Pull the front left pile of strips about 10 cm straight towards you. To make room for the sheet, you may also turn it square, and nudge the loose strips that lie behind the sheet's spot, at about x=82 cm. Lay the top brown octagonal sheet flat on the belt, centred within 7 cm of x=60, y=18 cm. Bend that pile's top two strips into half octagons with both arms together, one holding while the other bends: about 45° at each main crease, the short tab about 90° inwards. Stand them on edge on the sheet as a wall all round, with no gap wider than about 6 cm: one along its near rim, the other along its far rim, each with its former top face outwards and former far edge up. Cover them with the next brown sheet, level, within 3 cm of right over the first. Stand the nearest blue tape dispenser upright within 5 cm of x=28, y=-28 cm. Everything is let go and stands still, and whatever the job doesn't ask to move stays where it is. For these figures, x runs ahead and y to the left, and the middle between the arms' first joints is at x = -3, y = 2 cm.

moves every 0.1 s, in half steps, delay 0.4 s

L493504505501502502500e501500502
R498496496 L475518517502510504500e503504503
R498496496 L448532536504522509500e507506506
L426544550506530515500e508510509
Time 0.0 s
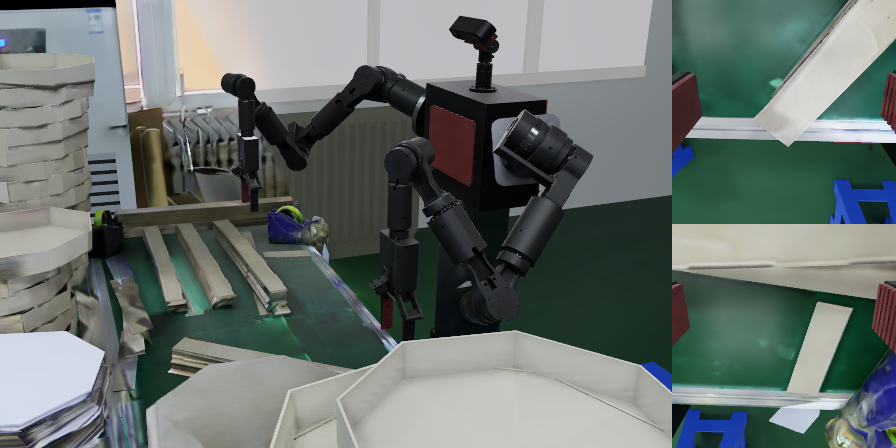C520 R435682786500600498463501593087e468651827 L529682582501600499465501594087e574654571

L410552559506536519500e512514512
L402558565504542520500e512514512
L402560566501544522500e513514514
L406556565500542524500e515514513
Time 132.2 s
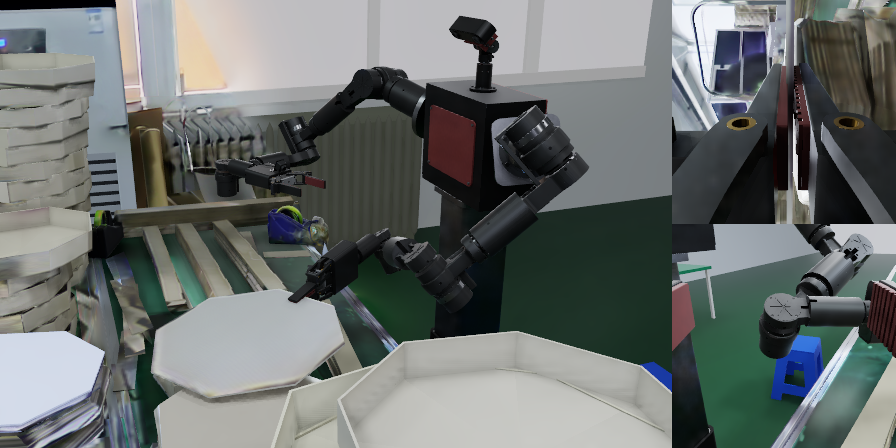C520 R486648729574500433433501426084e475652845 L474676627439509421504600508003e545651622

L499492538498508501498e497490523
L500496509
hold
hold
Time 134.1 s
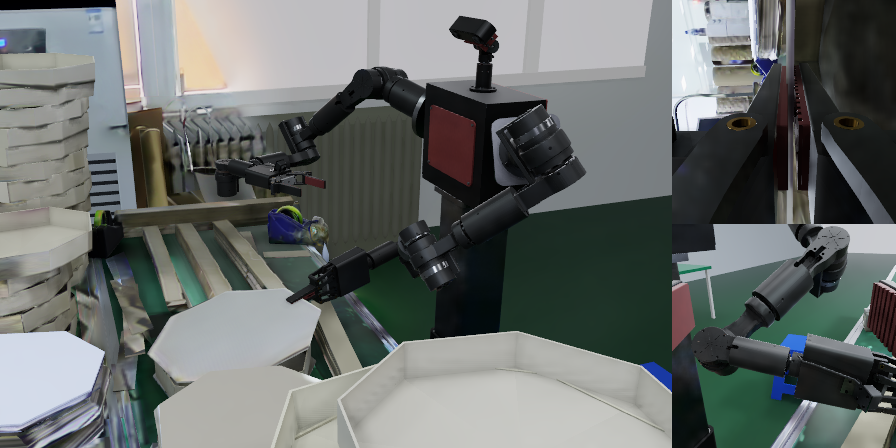C520 R486648729574500433433501426084e475652845 L472697659423518439513598512003e545650641

L497510497521498473524
L496512495523498473513
L494514496523500473514
L493514494524500474510
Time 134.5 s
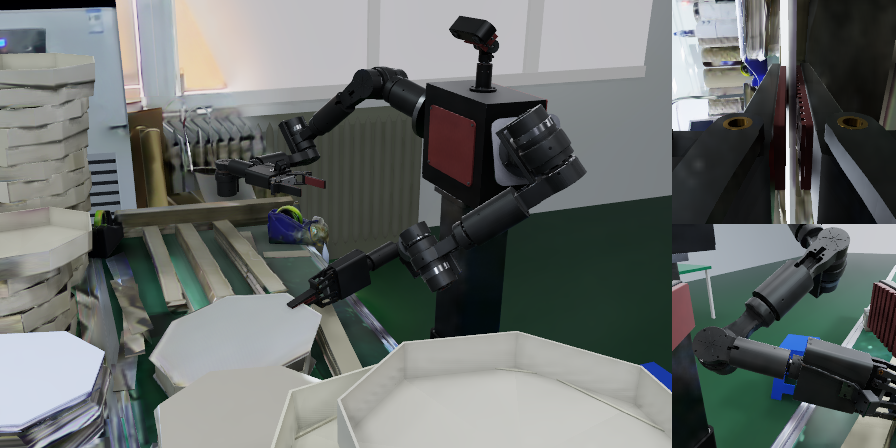C520 R486648729574500433433501426084e475652845 L472700659424527440521596517016e544649638

L495516493524500474511
L495518493521500473507e478474455
L496520495521498473505e482474458
L497518499521498473500
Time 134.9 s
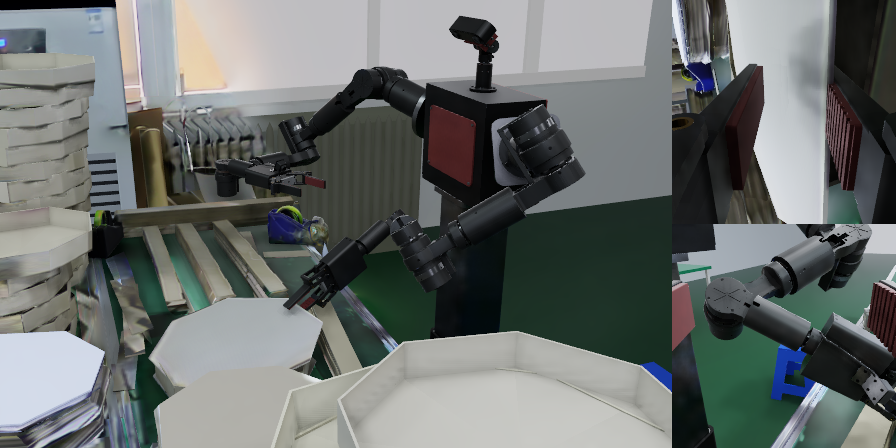C520 R486648729574500433433501426084e475652845 L472703658431548445537588530031e539646630

L504508505513500485500
L513502510505500496500
L517500514
L518500516
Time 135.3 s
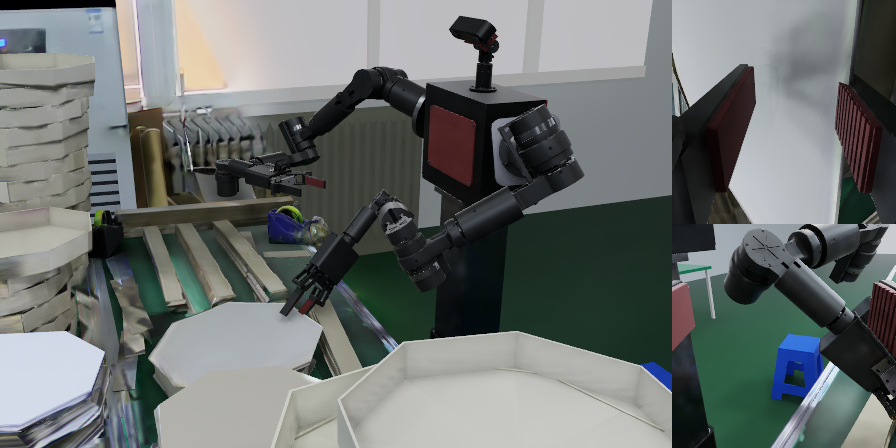C520 R486648729574500433433501426084e475652845 L471708658444570455555571544038e536642621

L510500509
L503502503
L517474514
L533446527
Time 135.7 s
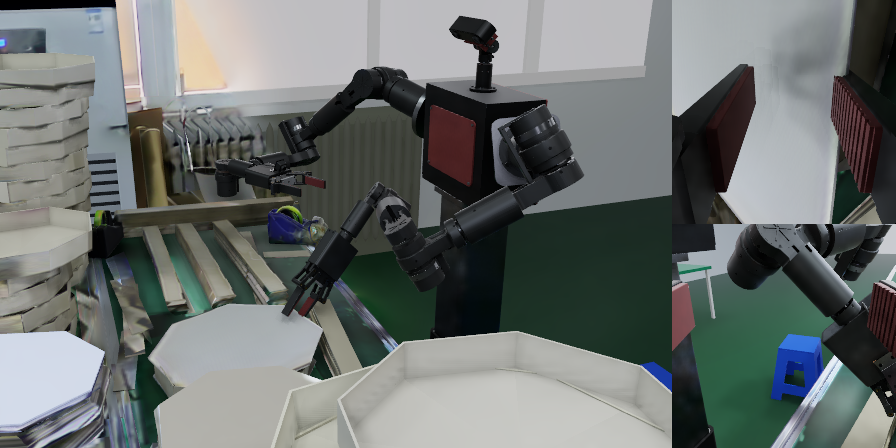C520 R486648729574500433433501426084e475652845 L473707660445572457556570545038e536641620

L532438530
L523442523
L520444520
L519444518
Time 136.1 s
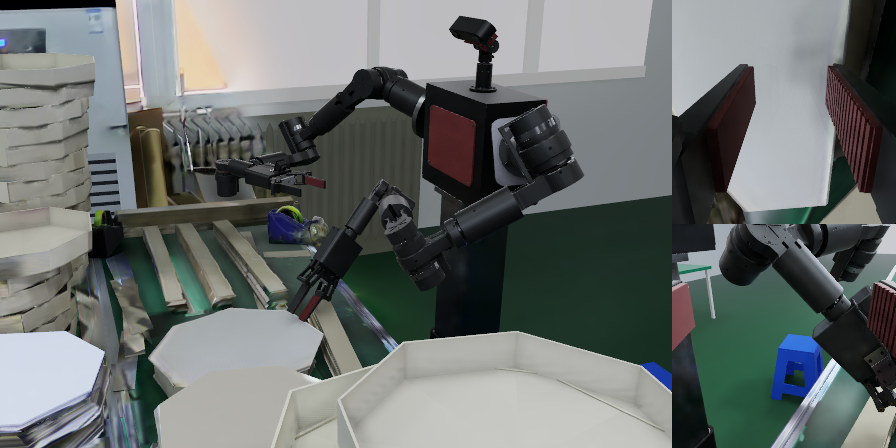C520 R486648729574500433433501426084e475652845 L478703662446572456556570545038e535641623

L534440492e486478497
L547438467e490484476
L552436454
L554436453
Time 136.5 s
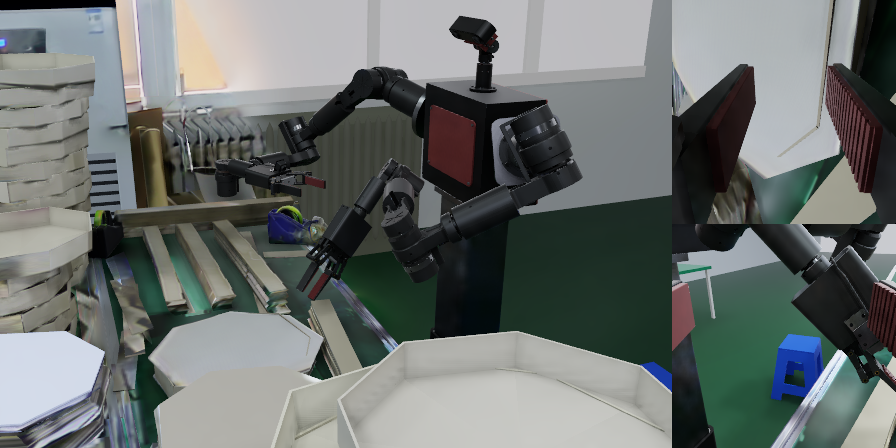C520 R486648729574500433433501426084e475652845 L482692666446572457556569545038e534638626

L531464471
L508490492
hold
hold
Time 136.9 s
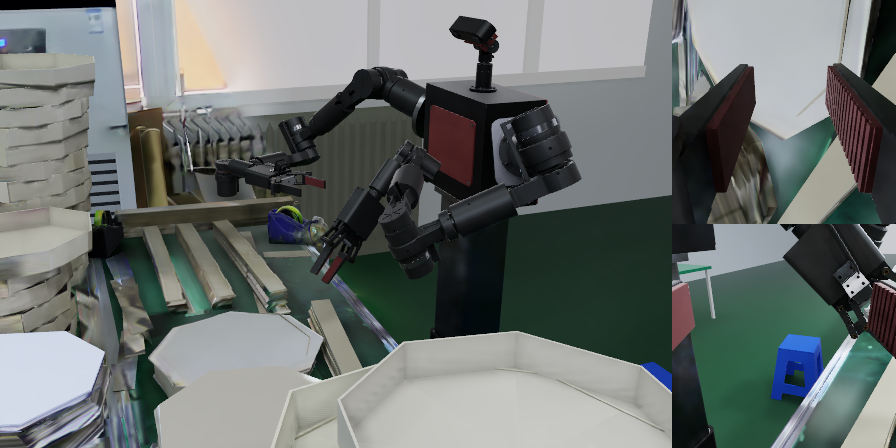C520 R486648729574500433433501426084e475652845 L491679660445572457556570545038e532636624

hold
R501502502e501500502
R500506509506500499500e502500506
R499514518513500499500e502500510
R500524524519500498500e504498514
R499532533525500498500e504498518
R499538542530500498500e505496522
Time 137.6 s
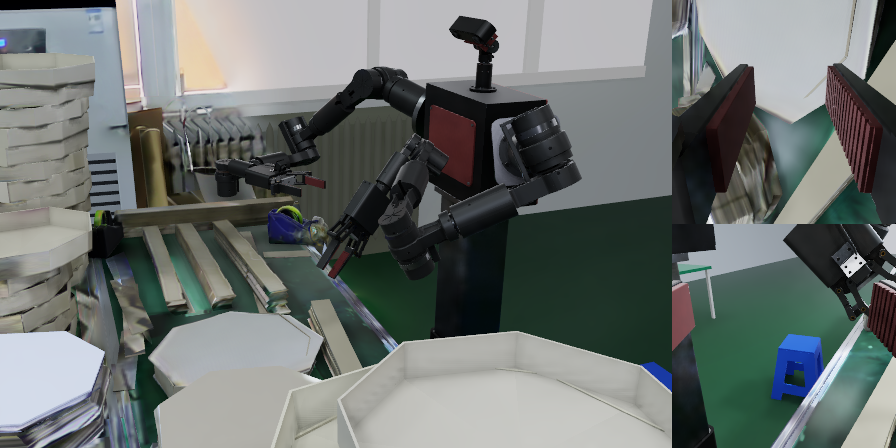C520 R486648729574501433433502426084e475652845 L493676657445572457556570545038e532636622

R496544550534502498500e507494525
R492552558540504498500e508494529
R489558566547506497500e507492532
R488560573552508499500e507490532
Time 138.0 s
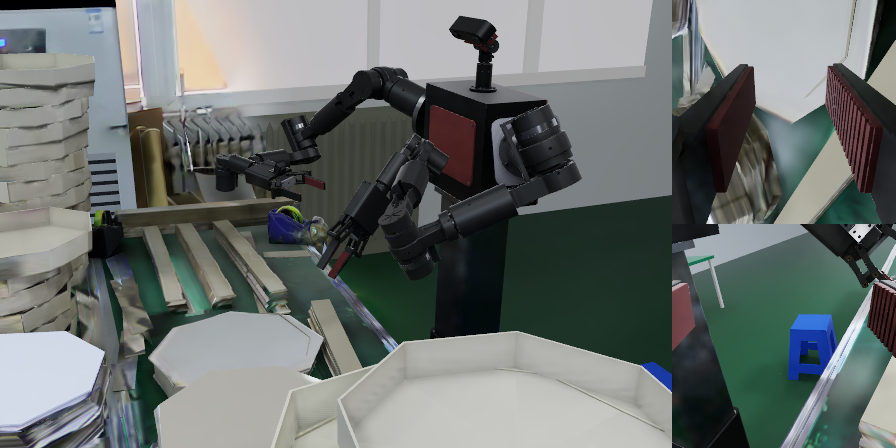C520 R486654736574511434433517427084e476651849 L493676657445572457556570545038e532636622

R484562579555510500500e508488534
R481564587556514499500e509488535
R475564594560518498500e510486539
R471564600564522501500e510484539
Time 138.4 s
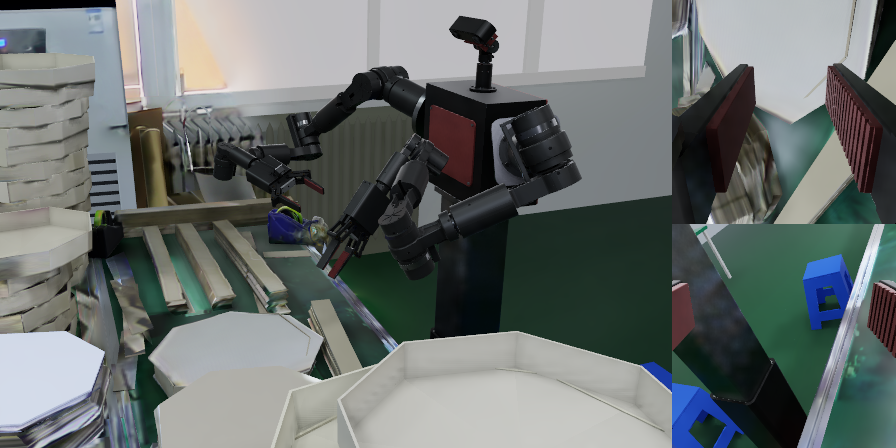C520 R484665749572530438432542441084e478650855 L493676657445572457556570545038e532636622

R467560606564526503500e510482539
R465554611564530503500e513482540
R465548615564534503500e512480538
R464540618563536505500e511480536
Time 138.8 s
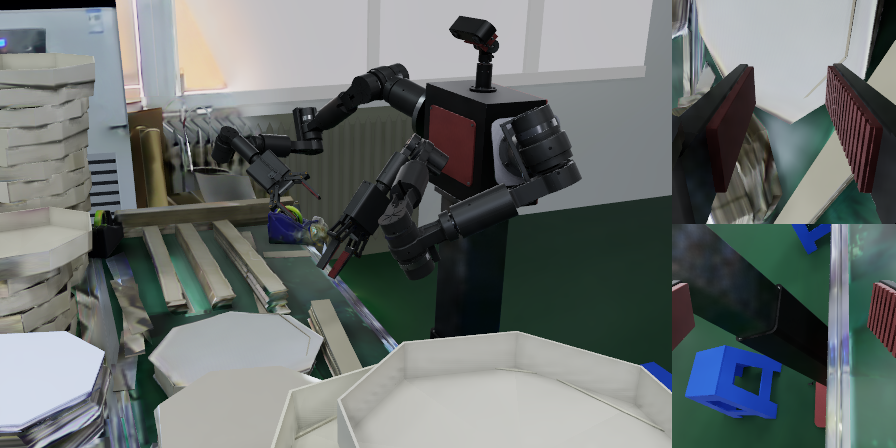C520 R479678767566555448427563474084e479647862 L493676657445572457556570545038e532636622

R461532617560538509500e511478535
R461524615559540509500e508478534
R462516614555540511500e506476530
R465506609551540513500e507478527
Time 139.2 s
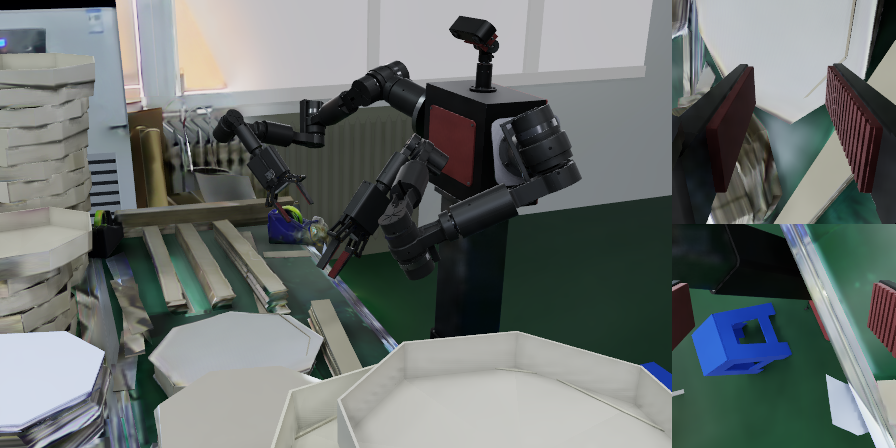C520 R472688790554576465426563524084e481643869 L493676657445572457556570545038e532636622

R468500603547540512500e506478524
R473494593542536512500e505480522
R475490583538534512500e504480518
R477488573532530512500e503482516
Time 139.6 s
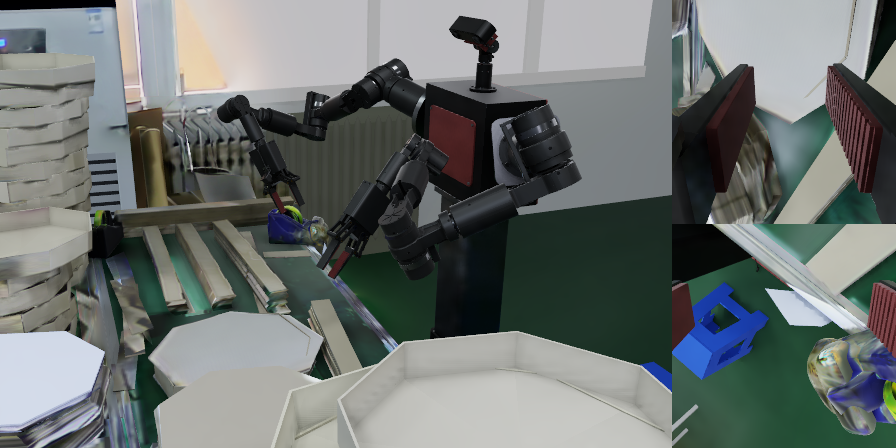C520 R464691813541590484437540567084e482639875 L493676657445572457556570545038e532636622

R481488563527526512500e504486514
R487490549522520510500e502488510
R491492534516514506500e501492508
R495494519509508505500e500494504
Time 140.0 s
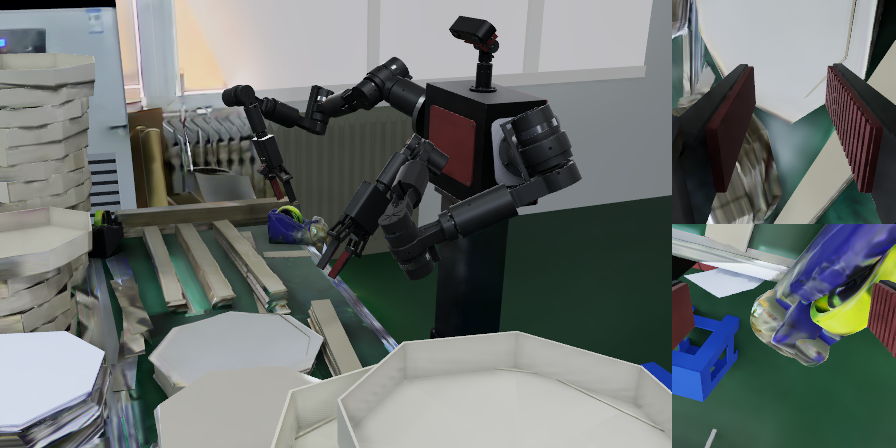C520 R460690828532595499453517587084e483636879 L493676657445572457556570545038e532636622

R499498507e501498502
hold
hold
hold
